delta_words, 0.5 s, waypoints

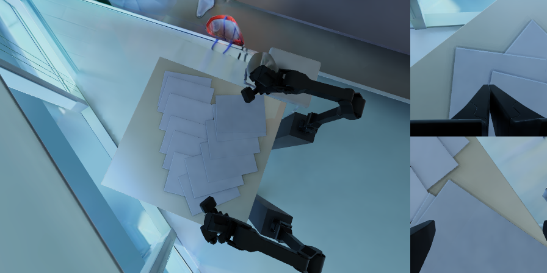R 215 877 348, -40 86 30, 79 16 60, 86. L 10 879 -238, -50 86 -3, -44 -23 87, 0. Camera 1070, 0 99 13, 100 0 0

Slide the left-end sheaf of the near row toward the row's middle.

R left 11 down 123 away 43 tipnear 22 cw 34 tipright 14 L left 49 down 117 near 18 tipaway 14 ccw 44 tipright 23
